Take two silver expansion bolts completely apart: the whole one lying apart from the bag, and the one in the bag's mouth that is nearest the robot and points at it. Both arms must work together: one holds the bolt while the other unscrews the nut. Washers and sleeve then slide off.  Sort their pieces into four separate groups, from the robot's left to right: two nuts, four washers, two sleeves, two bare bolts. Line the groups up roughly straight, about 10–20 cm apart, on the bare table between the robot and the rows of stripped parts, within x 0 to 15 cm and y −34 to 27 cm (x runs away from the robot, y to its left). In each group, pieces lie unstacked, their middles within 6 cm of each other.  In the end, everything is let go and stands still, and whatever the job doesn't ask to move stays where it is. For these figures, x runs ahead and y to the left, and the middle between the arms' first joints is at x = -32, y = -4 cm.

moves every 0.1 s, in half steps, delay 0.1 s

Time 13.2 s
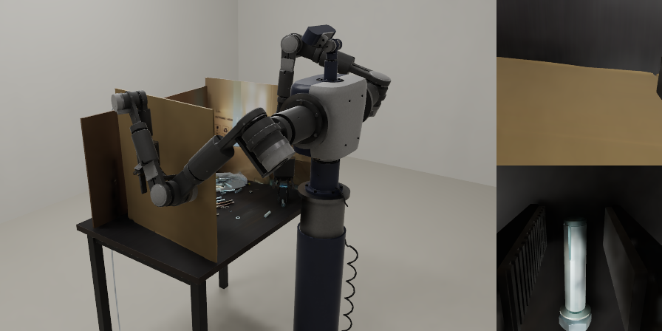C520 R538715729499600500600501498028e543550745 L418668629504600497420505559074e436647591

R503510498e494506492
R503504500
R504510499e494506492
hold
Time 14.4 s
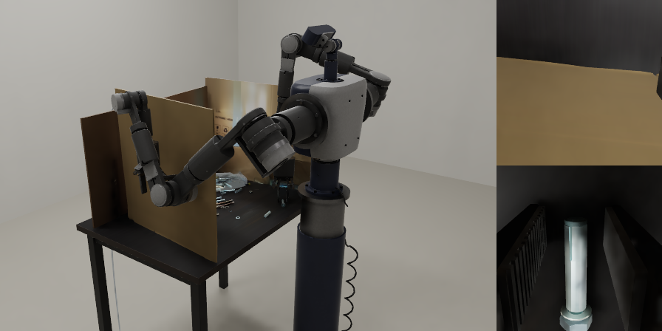C520 R538715729499600500600501498028e543550744 L418668629504600497420505559074e436647591

R505504497
R506508498e496508498
R503498498e501500502
R506504498e497504500
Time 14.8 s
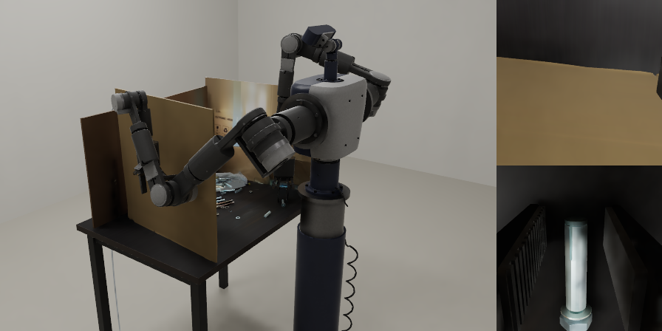C520 R538715729499600500600501498028e543550745 L418668629504600497420505559074e436647591

Re498502501
hold
hold
hold
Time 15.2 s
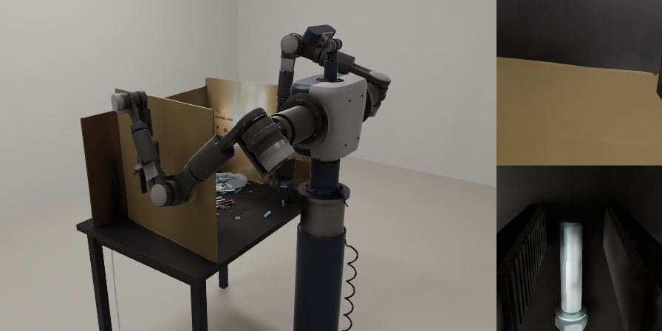C520 R538715729499600500600501498028e543550745 L418668629504600497420505559074e436647591

hold
R500500500500500500472
R500500500500500500472
R498498501500500500485
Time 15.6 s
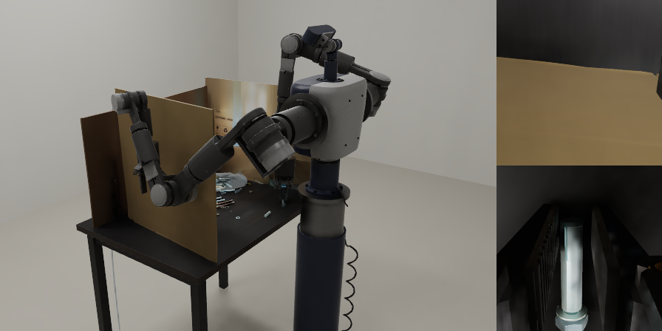C520 R538715729499600500600501498013e543550745 L418668629504600497420505559074e436647591

R498500501500500500491
R500500500500500500491
R500500500500500500491
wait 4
R498478501508498497491e506478471
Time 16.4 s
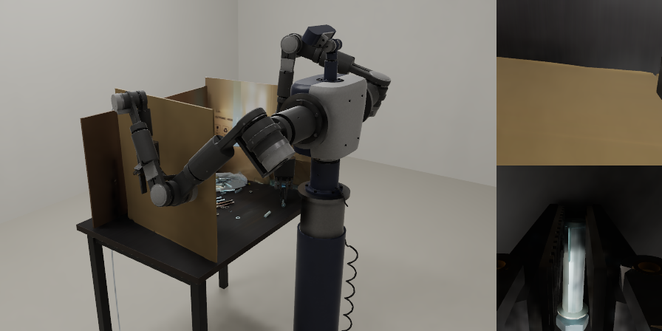C520 R538715729499600500600501498010e544549743 L418668629504600497420505559074e436647591

R498440501523498491491e517444414
R498432501527498493491e522440400
R494464499513496498491e513470446
R494492499
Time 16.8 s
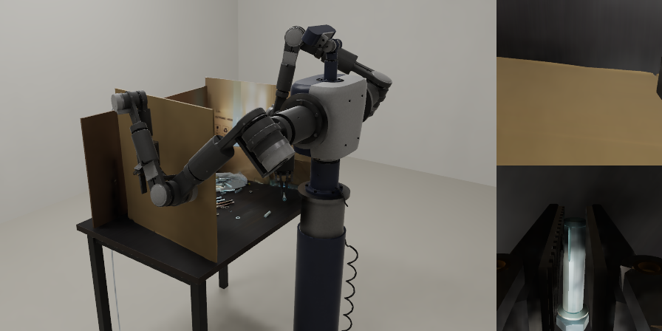C520 R539706728504599513600496499010e546542732 L418668629504600497420505559074e436647591

hold
hold
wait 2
R499500498e500498497
R497496495498502501491e503496500
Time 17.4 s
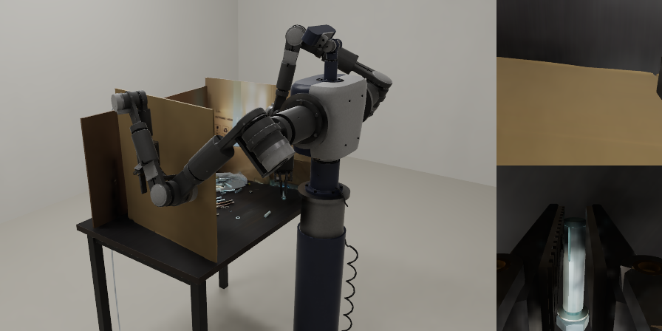C520 R538705728504599513600496499010e546541731 L418668629504600497420505559074e436647591

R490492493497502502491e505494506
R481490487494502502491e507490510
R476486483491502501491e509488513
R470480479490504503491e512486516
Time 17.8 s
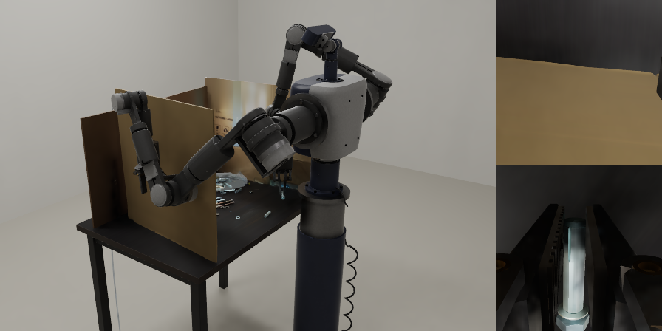C520 R536704727504599510600496499010e547540732 L418668629504600497420505559074e436647591

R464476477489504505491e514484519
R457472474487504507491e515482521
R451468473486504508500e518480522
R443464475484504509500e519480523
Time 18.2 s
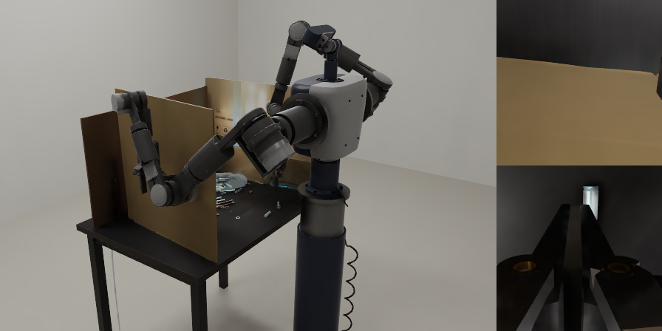C520 R528699721501600501600499497000e550536736 L418668629504600497420505559074e436647591

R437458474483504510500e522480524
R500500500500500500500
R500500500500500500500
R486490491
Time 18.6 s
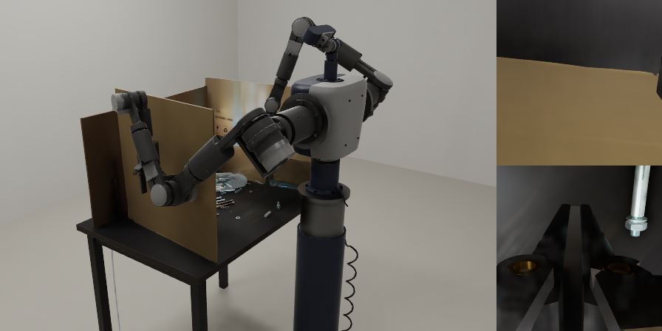C520 R521694718497600494600503496000e553533738 L418668629504600497420505559074e436647591

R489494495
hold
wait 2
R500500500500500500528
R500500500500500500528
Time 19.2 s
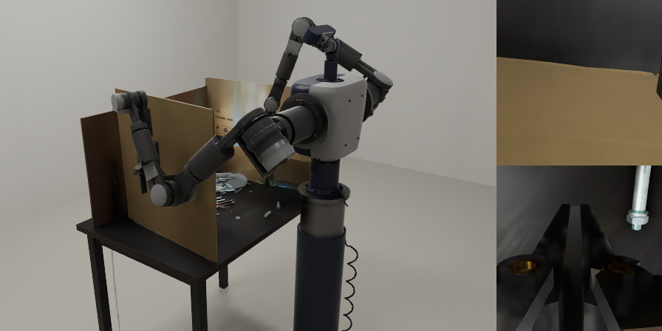C520 R520693718496600493600503495002e553533739 L418668629504600497420505559074e436647591

R500500500500500500524
R500500500500500500506
hold
hold
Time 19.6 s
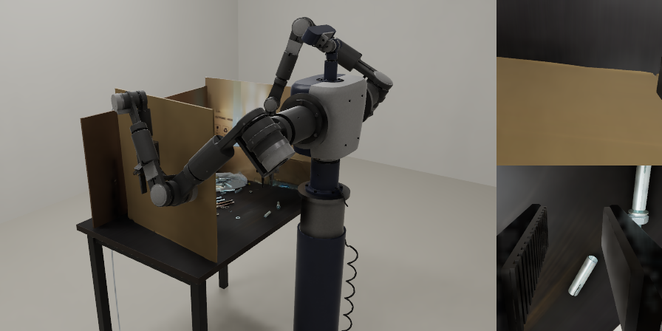C520 R520693718496600493600503495027e553534738 L418668629504600497420505559074e436647591

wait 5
R525522511505500497500e490510485
R574562538514502492500e472528458
R587566549517502490500e471532452
R551532527509500491500e484518474
R515508507
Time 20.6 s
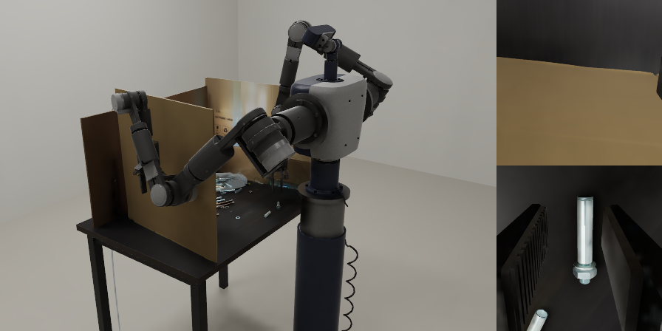C520 R532703724501600501600499495027e549537733 L418668629504600497420505559074e436647591

hold
hold
hold
R500526500e484522509
R500574497500500503500e458568528
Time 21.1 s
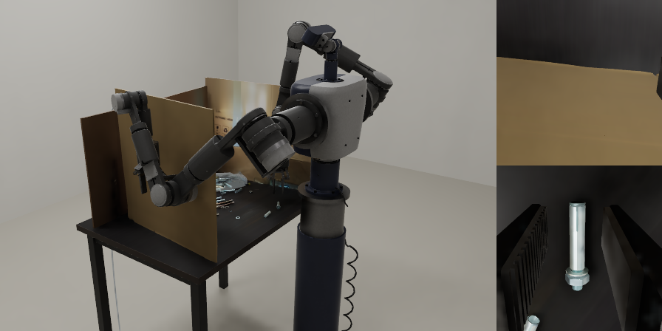C520 R532704724501600501600499495027e548539733 L418668629504600497420505559074e436647591

R507584490497498502500e455578530
R512546489e477542516
R509512496
R501508504e496506498
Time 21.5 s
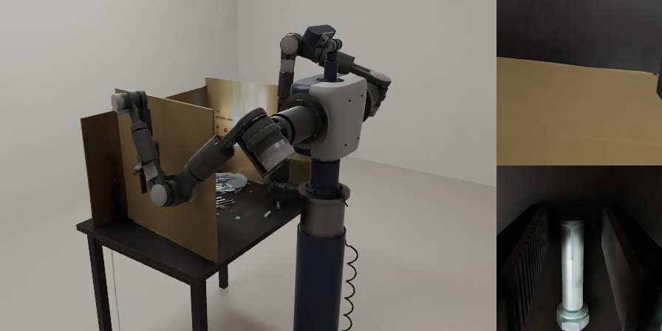C520 R533715724500600500600500495027e542549737 L418668629504600497420505559074e436647591

R504504499
hold
hold
hold
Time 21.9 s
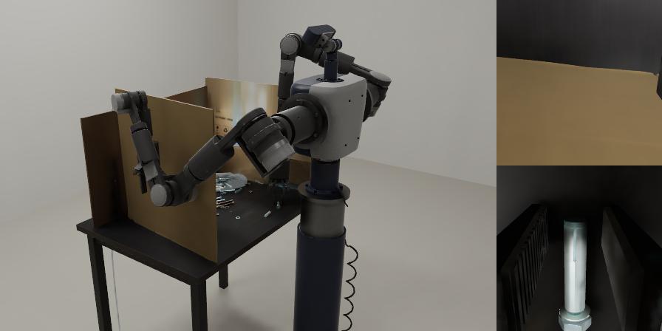C520 R533716724500600500600500496027e542549737 L418668629504600497420505559074e436647591

hold
R498500501500500500473
R500500500500500500473
R500500500500500500484
R500500500500500500491
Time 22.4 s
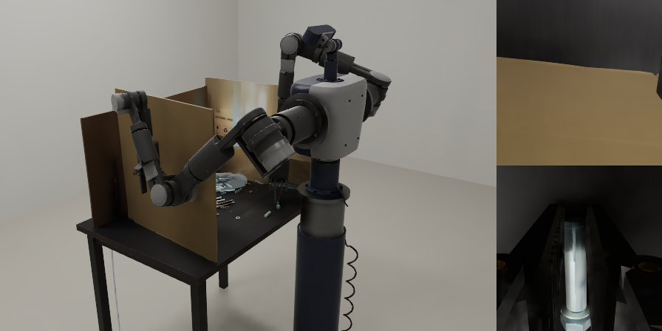C520 R532715724499600500600501496010e542549736 L418668629504600497420505559074e436647591

R497498502500500500491
R498500501500500500491
hold
hold
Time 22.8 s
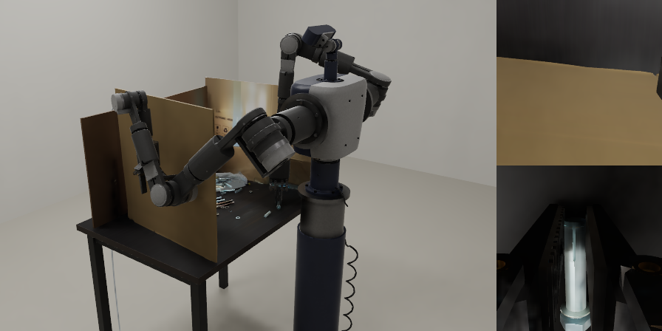C520 R533715723500600500600500496010e542548736 L418668629504600497420505559074e436647591

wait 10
R499480498500500497491e509480486
R500440500504498492491e528446460
R497432502508498494491e535438456
R494464505e520468476
R491490504
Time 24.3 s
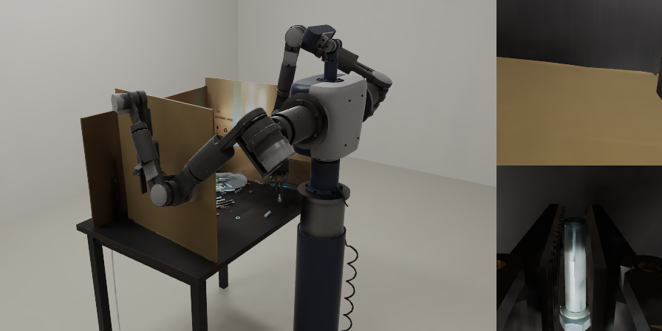C520 R533706724504600503600496496010e546541731 L418668629504600497420505559074e436647591

hold
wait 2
R498498497e501500504
R490494493496502501491e503496508
R473486487491502504491e508490514
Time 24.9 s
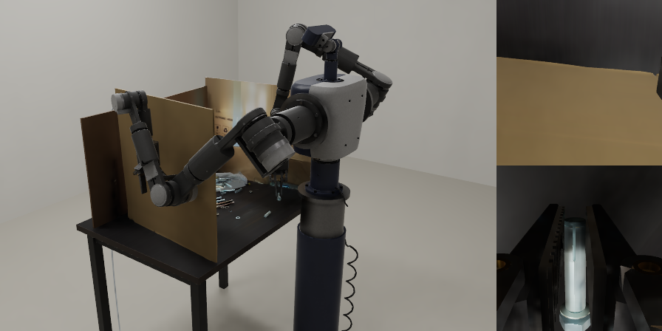C520 R532705723504600503600496497010e547540731 L418668629504600497420505559074e436647591

R464478484490504507491e512484521
R450468479487504509491e517482527
R440460474484504512491e519478530
R428452475482506516491e524476534
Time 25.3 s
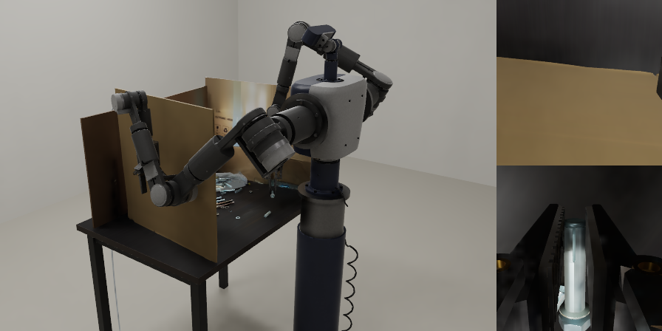C520 R524700719499600494600501495010e550537735 L418668629504600497420505559074e436647591

R420444478480504517491e527476537
R417436481480506520491e530474538
R411428485481506521491e531474537
R410422491482506523491e532476538
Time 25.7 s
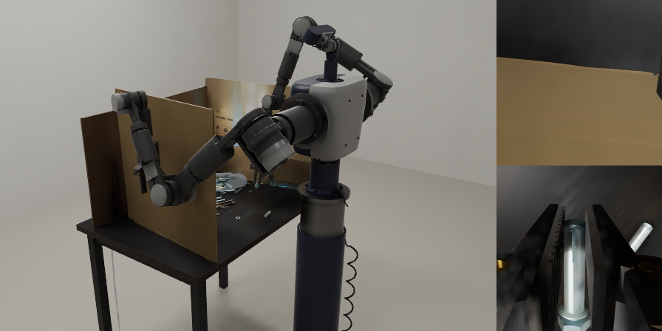C520 R507688714485597479599513492010e555532742 L418668629504600497420505559074e436647591

R410420495483504527491e533478535
R417420501484504526491e533478533
R426424506486506522491e531482529
R435430509490504520491e527484525
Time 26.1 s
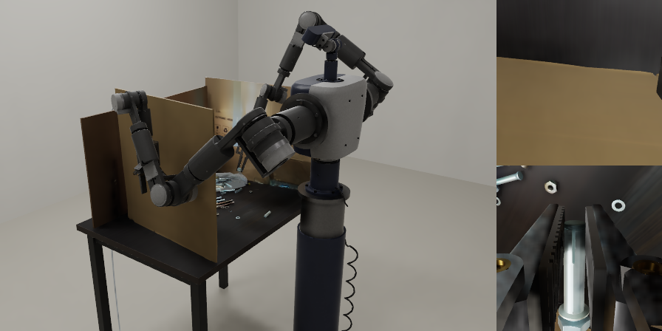C520 R489672713468589468595530487010e562528749 L418668629504600497420505559074e436647591

R447440511491504519491e522488521
R463454510493504515491e519490516
R480474507497502507491e511494509
R492490503e505498504
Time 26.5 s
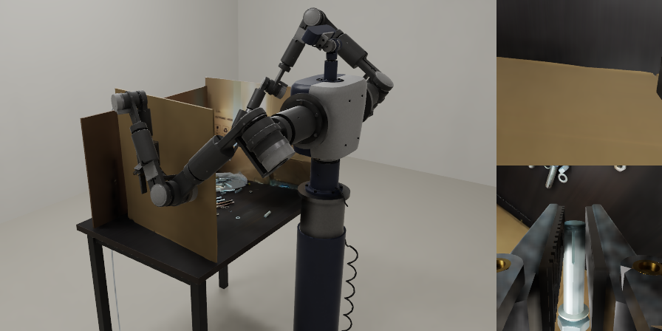C520 R479661715456583464590540483010e566525753 L418668629504600497420505559074e436647591

hold
hold
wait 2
R499496498498500501491e502500503
R491486494495500503491e504500509
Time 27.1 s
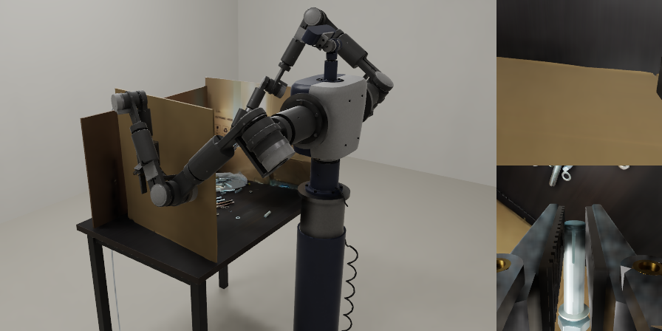C520 R479660715456582464590541483010e566525754 L418668629504600497420505559074e436647591

R483474490493498507491e508500514
R476462487489498513491e511500519
R469450488486500515491e515500524
R464438491484500519491e517500530
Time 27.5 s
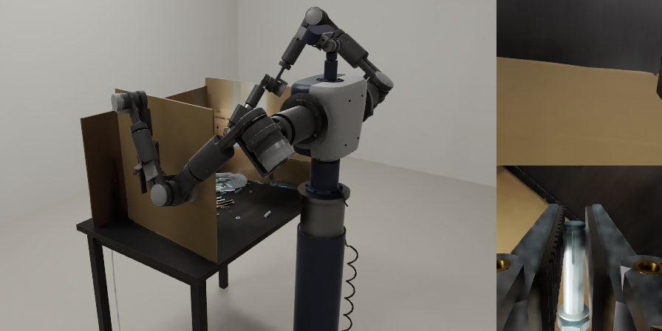C520 R474652713450576459587546481010e568525757 L418668629504600497420505559074e436647591

R458428496483500524491e522500534
R454420504485502528491e523500535
R449412512487504529491e526500536
R449406522487506529491e527502537
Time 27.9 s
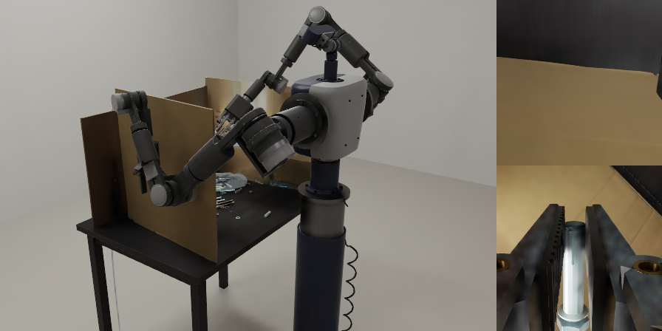C520 R464636713437560451576560476010e573524764 L418668629504600497420505559074e436647591

R453406534488510531491e528502539
R454406543491512531491e528504536
R460412551491514529491e527504535
R466418556495514528491e527504530
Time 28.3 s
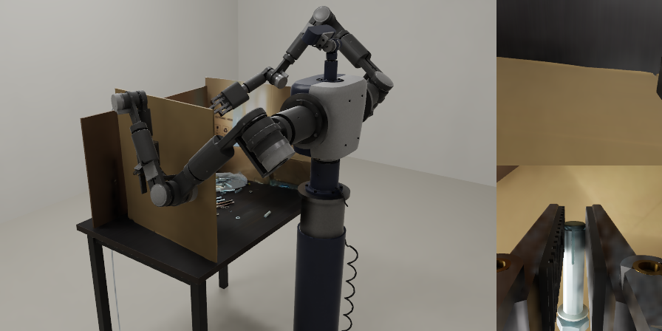C520 R454615720421540452558574466010e578525771 L418668629504600497420505559074e436647591

R472428557497516524491e524504527
R478438552497514520491e520504525
R484452546497512517491e517504520
R490468537499510513491e512504513
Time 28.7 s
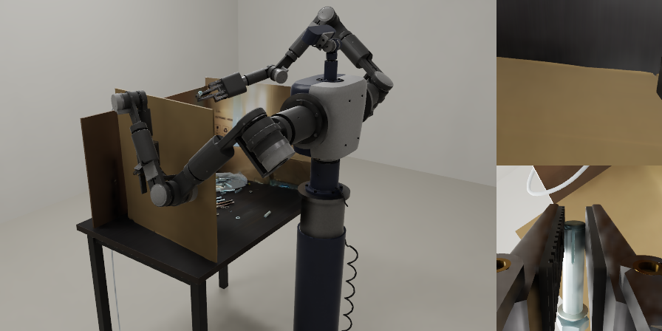C520 R448601731411524461540582459010e583525776 L418668629504600497420505559074e436647591

R495482521499506506491e509502509
R500494507e505500504
hold
hold
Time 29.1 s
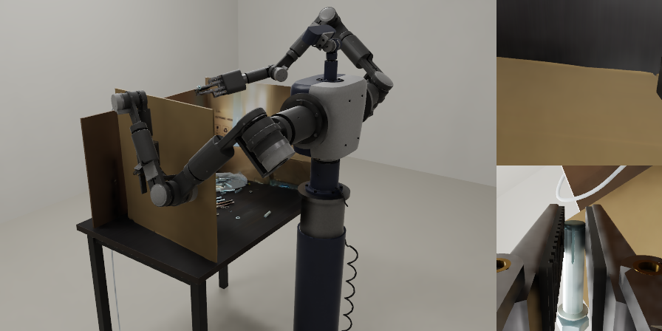C520 R447597735409520464535583457010e585526778 L418668629504600497420505559074e436647590

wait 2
L497502495e498500494
L488506484499502498500e492498479
L478512469497502495500e485494459
L468516452495500494500e479488436
L459520433496500491500e474482415
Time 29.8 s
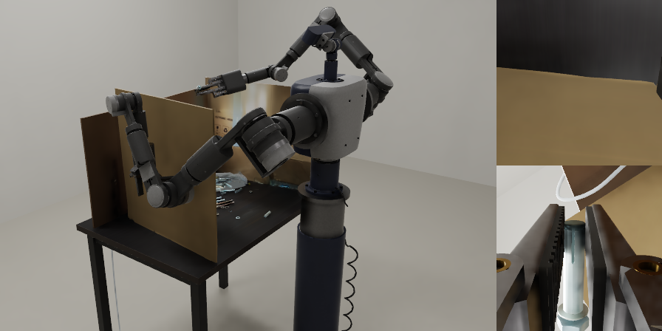C520 R447597735409520464535583457010e585526778 L415669625506600497420507560074e434645584

L453520418497500490500e474476398
L449516401496494488500e475464383
L448510387498490487500e478452370
L449500381504488485500e487442362
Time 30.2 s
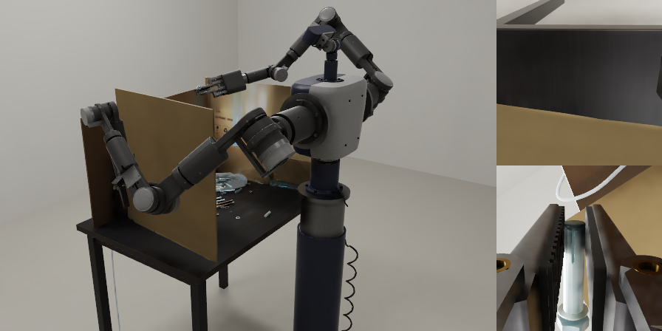C520 R447597735409520464535583457010e585526778 L406673609515599496421514560074e429639563

L444490370506480488500e497428355
L443474366509474491500e507416355
L442456362513470493500e517402360
L440438366516466498500e530392367
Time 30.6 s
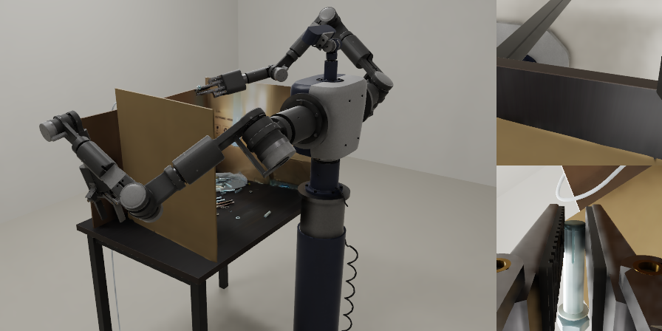C520 R447597735409520464535583457010e585526778 L395669585524597508415517551074e429624535

L435420365518462504500e540382378
L427402368518458512500e551376392
L424382367517456517500e558374406
L423364368517458524500e563374423
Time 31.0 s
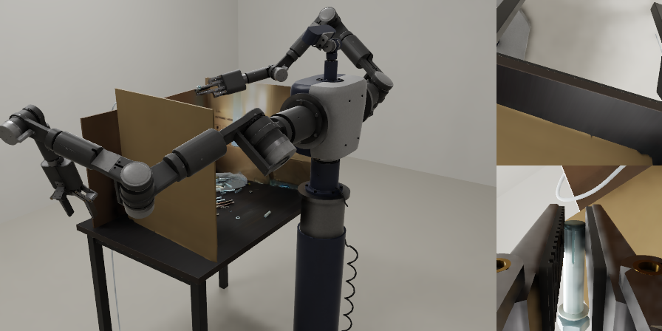C520 R447597735409520464535583457010e585526778 L380651560515595529404506528074e438601510

L426350369515458528500e569376438
L434342377514460529500e568384454
L440336383512464533500e569392465
L455342392508468531500e564404476
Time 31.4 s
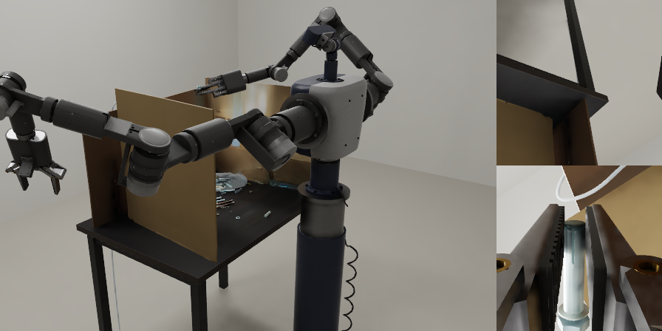C520 R447597735409520464535583457010e585526778 L365620536485589542401484499074e451577498

L468358407505472528500e554424486
L477376423503478525500e547438491
L486406446502486520500e536454496
L492448469501492512500e522476496
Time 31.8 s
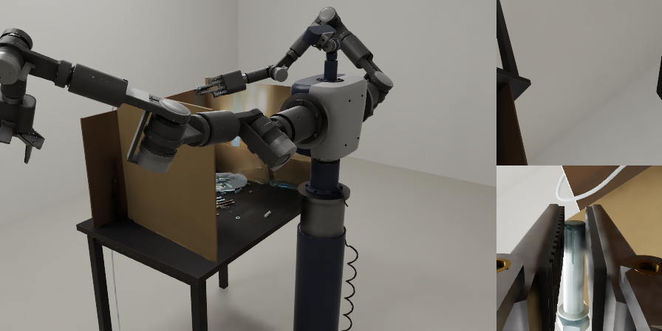C520 R447597735409520464535583457010e585526778 L357592519460582541408465481074e461562495

L501480487e509490499
L500496497
hold
hold
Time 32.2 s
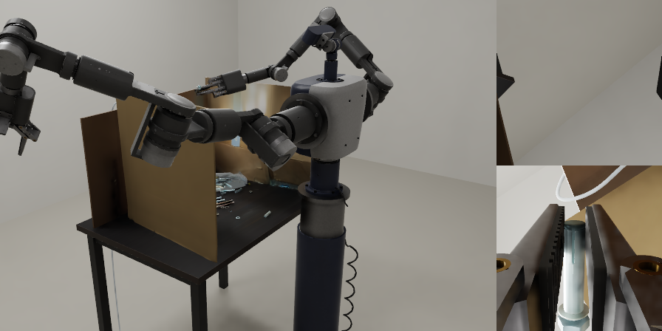C520 R447597735409520464535583457010e585526778 L357587516456580541410462478074e464558495

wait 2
L499502498502498499500e498500501
L497508495504496495500e495498503
L491514491507494493500e488494511
L487520485510488490500e483494514
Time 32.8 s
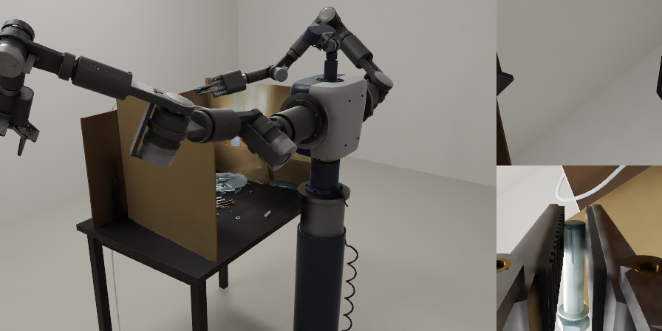C520 R447597735409520464535583457010e585526778 L356588516457580542410464476074e462558496

L481524477512484489500e478494518
L475522469515482490500e471494525
L471522459515476490500e465496530
L463516452513474493500e462498532
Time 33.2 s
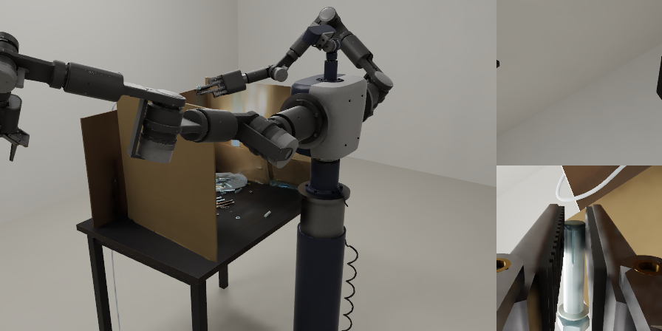C520 R447597735409520464535583457010e585526778 L352591511457578546412473462074e457557500

L460508445509472499500e456502539
L458500434506470501500e453510541
L452478443504474509500e445510550
L452480436495472511500e446512551
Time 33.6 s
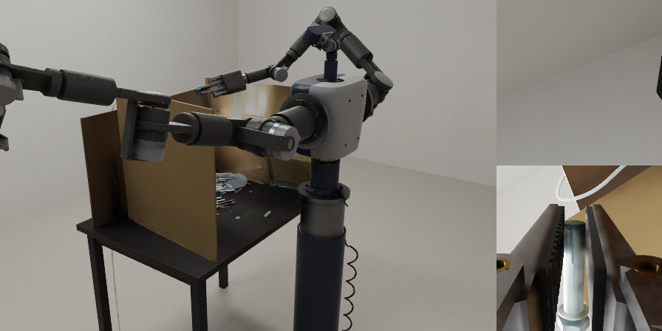C520 R447597735409520464535583457010e585526778 L343590499446573542422476442074e448559508

L456462445491476514500e446518548
L457452454486480518500e447530546
L462448464480484520500e453540541
L467440484476488522500e458546540
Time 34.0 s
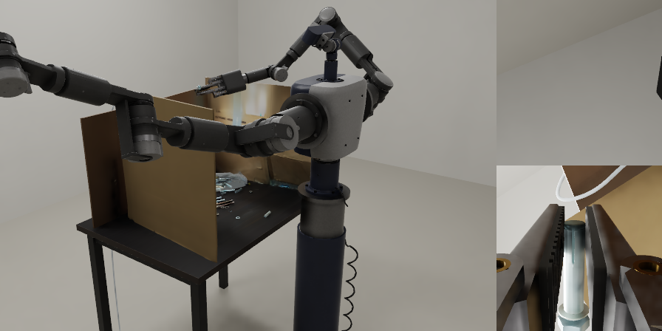C520 R447597735409520464535583457010e585526778 L333578489430566528437462433074e438564518

L470440509474494521500e459550539
L472444530474500521500e466552534
L477450546475504520500e471550528
L482462554474506516500e478548524
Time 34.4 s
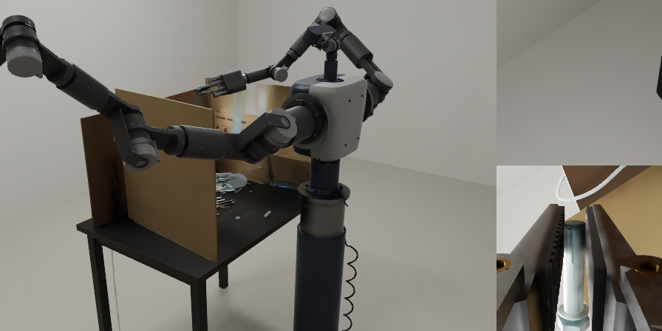C520 R447597735409520464535583457010e585526778 L327564492419556515447440440074e430573525

L486470557476508515500e481542518
L490480551481508511500e488536514
L493490542487506507500e491526509
L496496525492504503500e496514505
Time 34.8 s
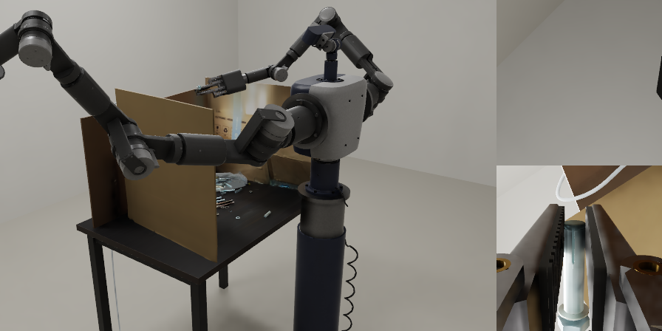C520 R447597735409520464535583457010e585526778 L325557503414549512451427453074e427582528

L498500511e498506501
L501500502
hold
hold
